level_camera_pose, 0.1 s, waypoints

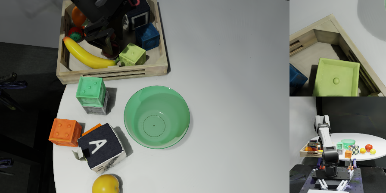R -90 479 392, 58 77 -27, -43 0 -90, 56. Camera 543, -1 90 43, 100 1 0
R478620348558577473457500410056

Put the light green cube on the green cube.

R476615348557577472457500410074
